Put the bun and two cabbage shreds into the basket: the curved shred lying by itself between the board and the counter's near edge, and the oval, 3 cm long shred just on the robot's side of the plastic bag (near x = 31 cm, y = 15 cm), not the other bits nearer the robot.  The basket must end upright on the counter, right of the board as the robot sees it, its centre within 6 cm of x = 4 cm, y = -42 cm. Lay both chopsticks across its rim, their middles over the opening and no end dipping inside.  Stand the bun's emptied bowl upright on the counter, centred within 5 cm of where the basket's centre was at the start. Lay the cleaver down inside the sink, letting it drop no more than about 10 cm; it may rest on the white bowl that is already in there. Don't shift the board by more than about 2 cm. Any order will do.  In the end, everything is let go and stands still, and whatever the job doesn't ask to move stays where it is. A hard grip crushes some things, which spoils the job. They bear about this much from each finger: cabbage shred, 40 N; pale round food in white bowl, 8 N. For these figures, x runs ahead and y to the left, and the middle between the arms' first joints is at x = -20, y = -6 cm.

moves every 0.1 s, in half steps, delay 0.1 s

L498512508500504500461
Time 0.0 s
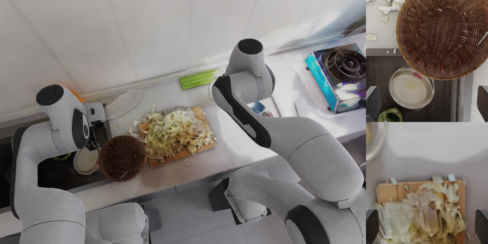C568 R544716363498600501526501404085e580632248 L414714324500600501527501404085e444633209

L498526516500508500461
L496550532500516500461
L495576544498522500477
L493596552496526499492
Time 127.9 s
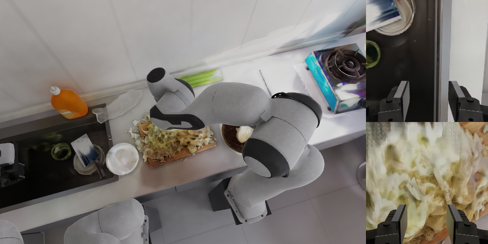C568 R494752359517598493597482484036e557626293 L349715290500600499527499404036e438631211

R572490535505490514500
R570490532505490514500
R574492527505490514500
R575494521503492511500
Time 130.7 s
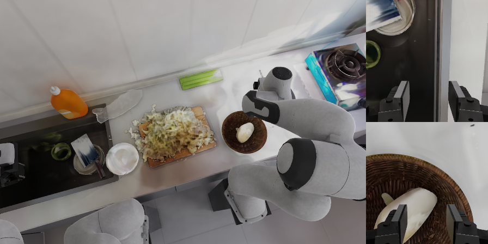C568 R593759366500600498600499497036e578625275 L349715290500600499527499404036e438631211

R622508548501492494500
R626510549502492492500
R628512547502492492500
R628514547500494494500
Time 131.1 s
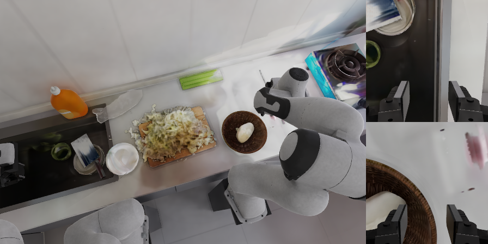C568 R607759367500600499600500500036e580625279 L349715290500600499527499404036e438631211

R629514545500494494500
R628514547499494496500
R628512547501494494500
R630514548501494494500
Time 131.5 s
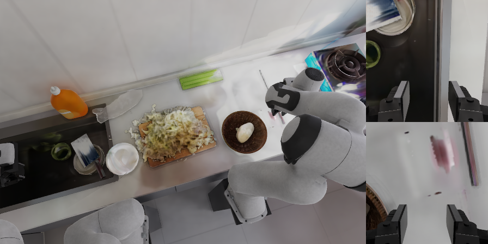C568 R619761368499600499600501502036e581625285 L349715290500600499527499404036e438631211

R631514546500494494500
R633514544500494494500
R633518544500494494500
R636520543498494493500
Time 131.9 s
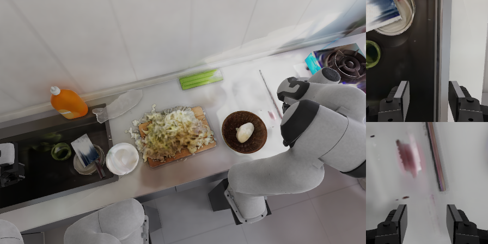C568 R635762370497600501600503503036e583627296 L349715290500600499527499404036e438631211

R634524542498494493500
R625542542496496493500
R611554543496496493500
R595560541496496493500
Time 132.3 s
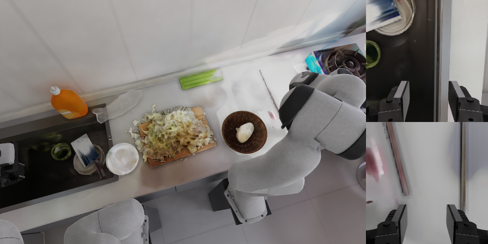C568 R648766371497600502600503503036e584629306 L349715290500600499527499404036e438631211

R580558543496494493500
R561544543498494491500
R555538543498494491500
R549532541500496492500
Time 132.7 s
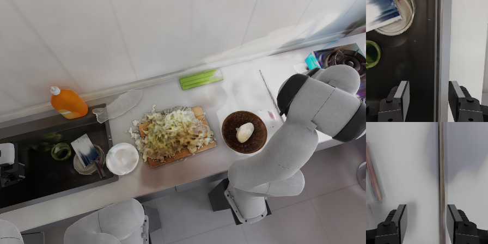C568 R654773371497600499600503504036e587634316 L349715290500600499527499404036e438631211

R547528541501496494500
R545526541501496494500
R546526539501494494500
R544526538502494492500
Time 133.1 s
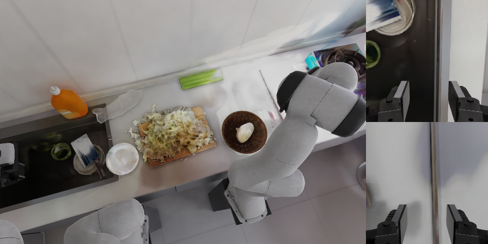C568 R657775372497600499600503504036e588636320 L349715290500600499527499404036e438631211

R540522537502496492500
R538522539502496492500
R538524539501496494500
R536520538501494494500
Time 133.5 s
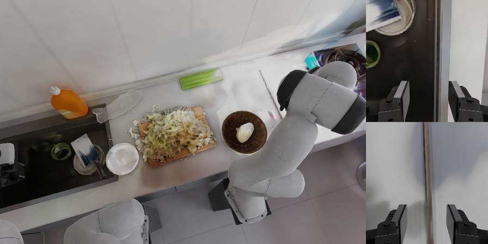C568 R658777372497600499600503504036e589637321 L349715290500600499527499404036e438631211

R534518538501494494500
R532514535501496494500
R530512537501496494500
R528510536501496494500
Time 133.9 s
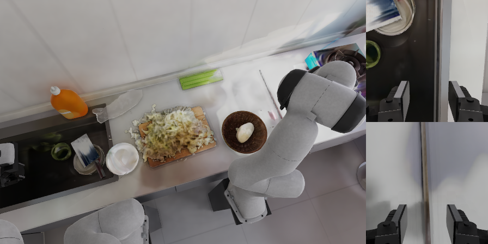C568 R659778372497600499600503504036e589638323 L349715290500600499527499404036e438631211

R528510536501496494500
R527512532501496494500
R521510522499496496500
R514508512
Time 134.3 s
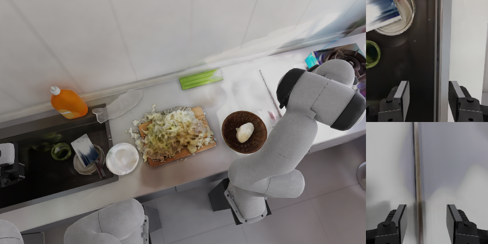C568 R662779376499600500600501506036e590640325 L349715290500600499527499404036e438631211

R507502504
hold
R497492497
R495492497
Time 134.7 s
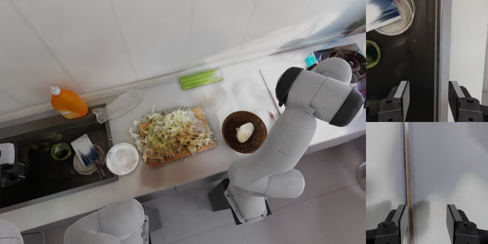C568 R663780377500600499600500506036e590641327 L349715290500600499527499404036e438631211

R495492497
R495492497
R495492497
R495492497
R495492497
R493492496
R493496496
R493498494
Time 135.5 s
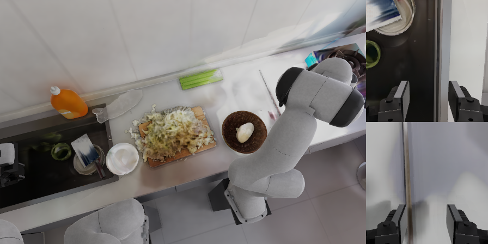C568 R663779378500600500600500506036e590641327 L349715290500600499527499404036e438631211

R493500494
R495502495
hold
hold
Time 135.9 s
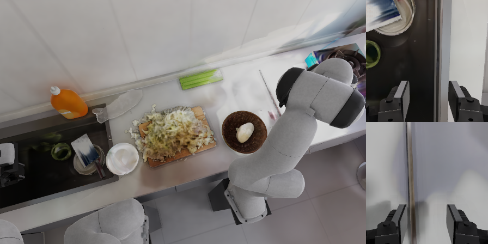C568 R662779377499600500600501506036e590640326 L349715290500600499527499404036e438631211

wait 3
R500502502
R497506503
R493510504
R490516506
R488518505
R488522507500502498500
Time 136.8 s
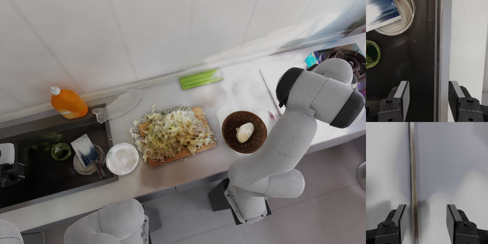C568 R661780377499600499600501506036e590640326 L349715290500600499527499404036e438631211

R490524508
R492524508
R494526509
R494528509
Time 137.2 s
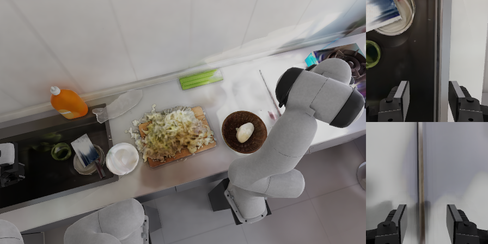C568 R658781377499600500600501507036e590640326 L349715290500600499527499404036e438631211

R496530509
R498534508
R500536508
R504536507
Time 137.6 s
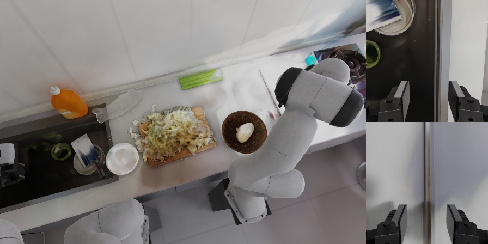C568 R657783377498600500600502506036e590641327 L349715290500600499527499404036e438631211

R507538506
R511540507
R511536507
R513538507
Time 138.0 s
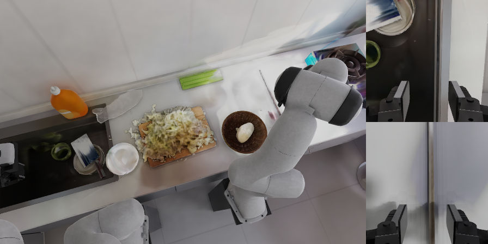C568 R656785377499600500600501506036e590642328 L349715290500600499527499404036e438631211

R515540508
R515536508
R516538508
R516540510
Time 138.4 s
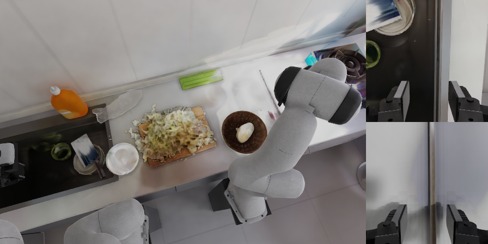C568 R656787377499600500600501506036e591643329 L349715290500600499527499404036e438631211

R516536510
R517538513
R517540513
R517536515
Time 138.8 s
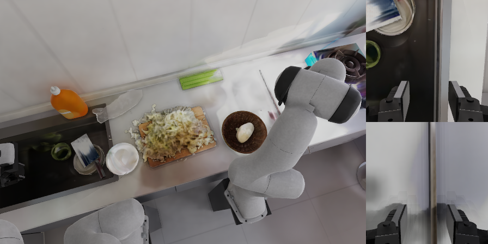C568 R656789377499600500600501506036e591644330 L349715290500600499527499404036e438631211

R519538515
R519540515
R519538515
R519540515
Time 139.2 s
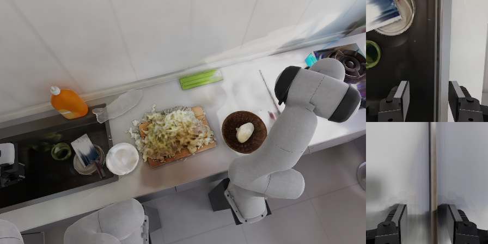C568 R656791377499600500600501506036e592644331 L349715290500600499527499404036e438631211

R519542513
R517538515
R517544515
R500500500500500500500
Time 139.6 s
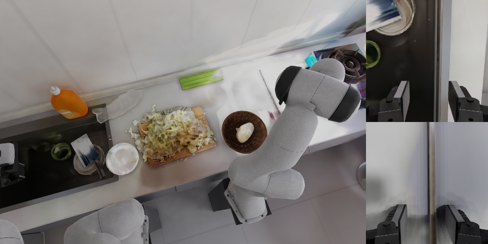C568 R656791377499600500600501506036e592645331 L349715290500600499527499404036e438631211

hold
hold
hold
hold
R500498500
R500496500
R500496500
R500496500
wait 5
R499500498498500500464
R499500498498500500464
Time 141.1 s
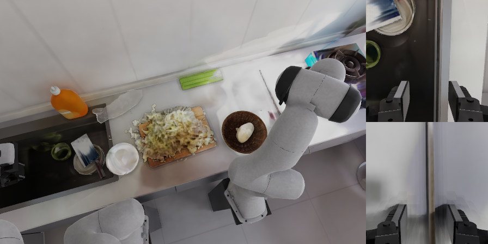C568 R656790377499600501600501506035e592644331 L349715290500600499527499404036e438631211

R499500498498500500465
R499500498500500500480
R499500498500500500494
R499500498500500500494
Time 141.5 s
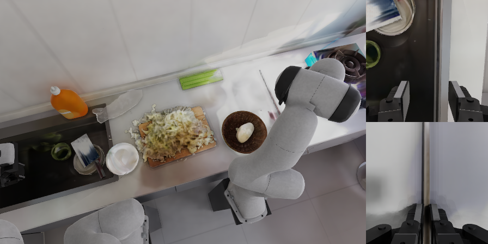C568 R656790377499600500600501506006e592644331 L349715290500600499527499404036e438631211

R500500500500500500494
R500500500
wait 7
R500486500
R500470500
R494428499500504500494
R484390496500506502494
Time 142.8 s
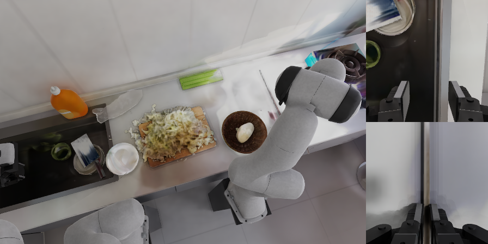C568 R657786377500600499600500506006e590641326 L349715290500600499527499404036e438631211

R459366492501512502494
R435356489503518503494
R401374483504526501494
R378396475503534503494
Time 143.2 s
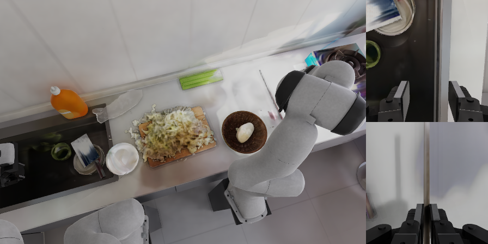C568 R650767375501600498600499496006e585632312 L349715290500600499527499404036e438631211

R371436473503536503494
R375468472505536503494
R387488473503534503494
R397498474504534501494
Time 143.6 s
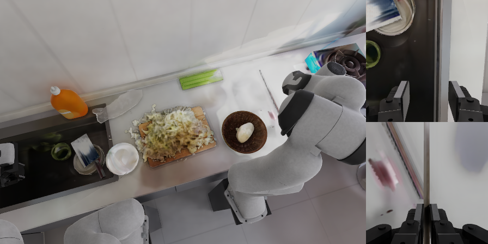C568 R634761372500600498598500480006e582627297 L349715290500600499527499404036e438631211

R402500481504534499494
R403498485504534499494
R402498487506536500494
R402496487506536500494
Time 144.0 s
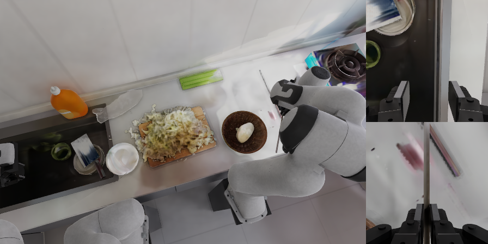C568 R619762367500600497593499463006e580625287 L349715290500600499527499404036e438631211

R405494486506536500494
R407494484506534500494
R407494484506534500494
R409494485506534500494
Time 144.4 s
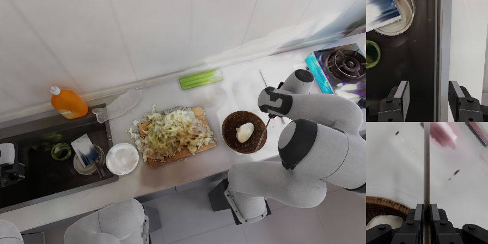C568 R604762365500600497585499448006e578625280 L349715290500600499527499404036e438631211

R415506486506530500494
R424516489504524499494
R436522492504518499494
R448524495504514501494
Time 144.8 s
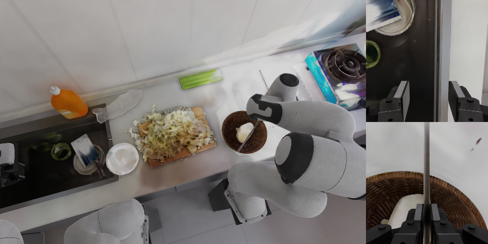C568 R592764361501600498578498437006e576625276 L349715290500600499527499404036e438631211

R460518502504510501494
R469518507504506501494
R477520509503504503494
R482522512503504503494
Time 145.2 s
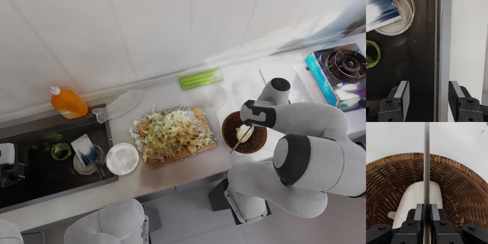C568 R587767359501600498576498435006e575625276 L349715290500600499527499404036e438631211

R484524513
R488522514
R490526514
R492530515
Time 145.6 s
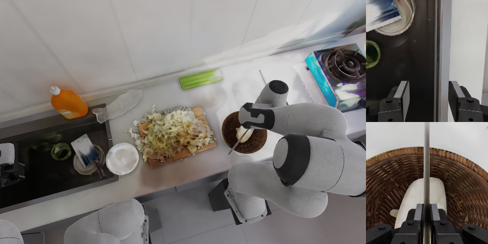C568 R586768359501600500576499435006e575625277 L349715290500600499527499404036e438631211

R494534517
R496530517
R496526517
R497520518
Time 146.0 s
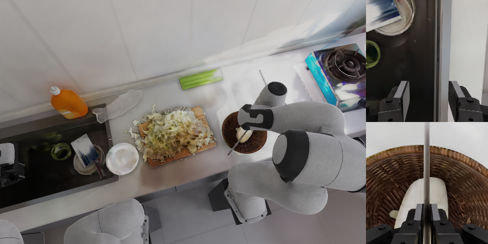C568 R586770359501600500576499435006e575625279 L349715290500600499527499404036e438631211

R497516518
R497514520
R497512520
R498512516
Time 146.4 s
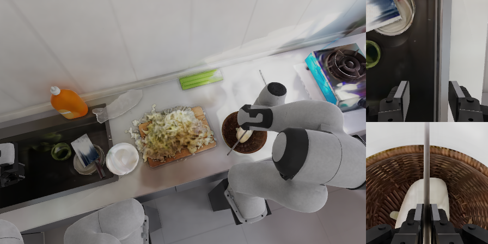C568 R585770359500600500575500434006e575625281 L349715290500600499527499404036e438631211

R501510513
R504508509
R505504505
R503500503
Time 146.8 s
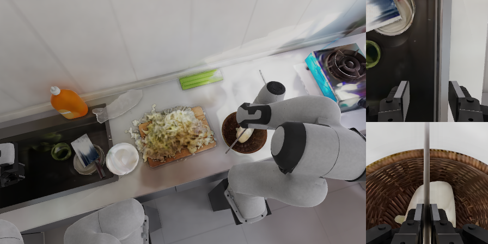C568 R585772361500600499575499433006e575625284 L349715290500600499527499404036e438631211

hold
R500496498
R499496496
R499496496
R499496496
R497496495
R497496495
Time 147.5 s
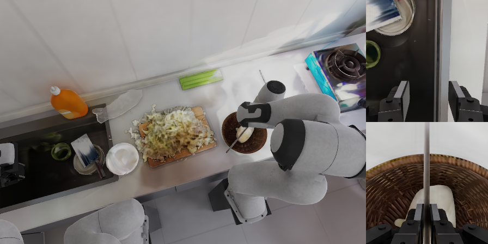C568 R585772361500600499575499434006e575625285 L349715290500600499527499404036e438631211

R497496495
R497496495
R497496495
R497496495
R497496495
R499496496
R499496498
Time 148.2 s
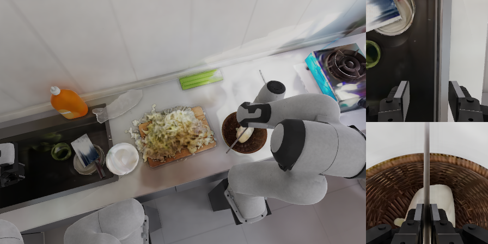C568 R585772361500600499575499434006e575625285 L349715290500600499527499404036e438631211

hold
hold
hold
hold
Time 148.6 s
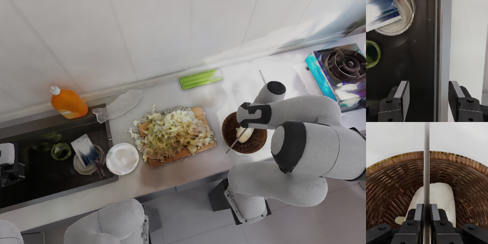C568 R585772361500600500575500434006e575625284 L349715290500600499527499404036e438631211

hold
hold
R502502500500500500526
R502502500500500500526
R502502500500500500526
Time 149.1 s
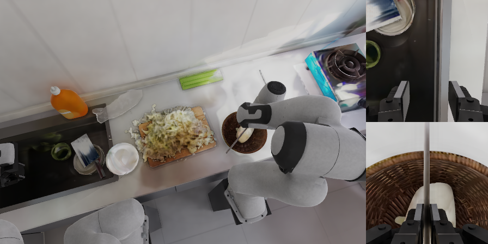C568 R585772361500600500575500434023e575625284 L349715290500600499527499404036e438631211

R500502500500500500515
hold
hold
hold
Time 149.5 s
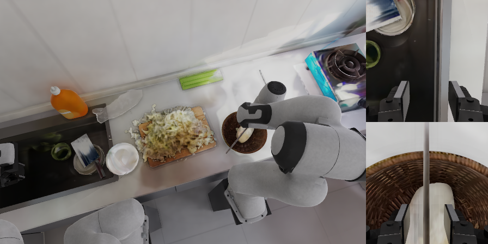C568 R585772361500600500575500434032e575625283 L349715290500600499527499404036e438631211

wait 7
R500486500
R500470500
R514442524500490500500
R529414547500480498500
R546418572500470498500
R556436587500464498500
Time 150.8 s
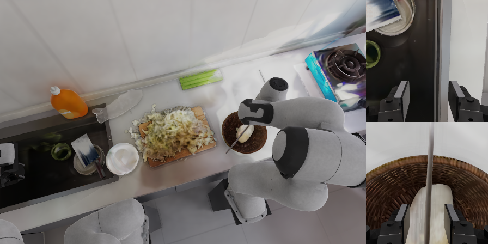C568 R588763367499600500581501442032e576625280 L349715290500600499527499404036e438631211

R560468588500462498500
R558494589496460499500
R557518591495458497500
R561532594491456496500
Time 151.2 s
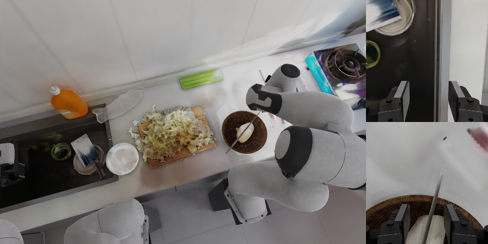C568 R595758376498600504591503458032e577625284 L349715290500600499527499404036e438631211

R562540598491456494500
R563542601491456494500
R564542603493456494500
R564540603495456495500
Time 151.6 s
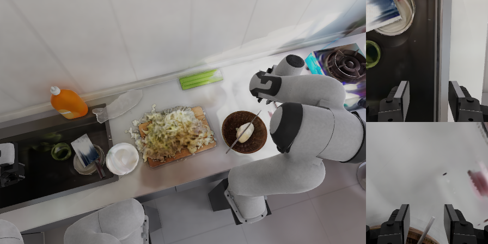C568 R603762390498600502598503483032e576627301 L349715290500600499527499404036e438631211

R564540603495456495500
R565538601495456495500
R567538600495456495500
R566538597493456494500
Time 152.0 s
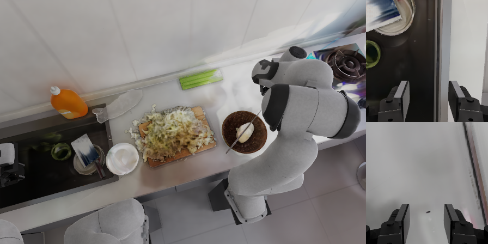C568 R610765401499600502600501503032e576631314 L349715290500600499527499404036e438631211

R559550592495464497500
R551558583494474499500
R543562573494482499500
R536558563494486499500
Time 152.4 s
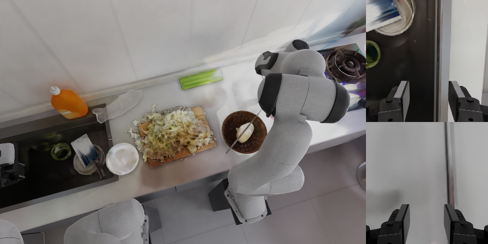C568 R618771412500600502598499520032e577638326 L349715290500600499527499404036e438631211

R525544548494490500500
R519538540496494501500
R514534533
R513530528
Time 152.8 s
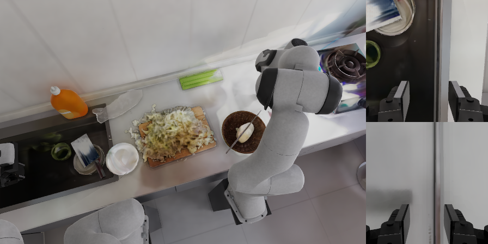C568 R620776417501600501597499523032e578642332 L349715290500600499527499404036e438631211

R514530526
R512530524
R512530524
R511526521
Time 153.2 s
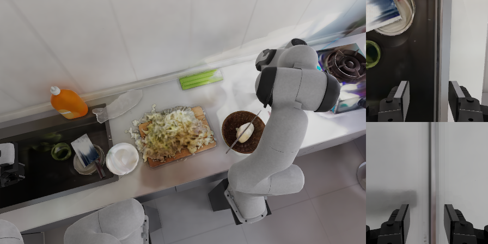C568 R621778418501600501597499523032e579644335 L349715290500600499527499404036e438631211

R511524521
R511524521
R509520521
R508518518
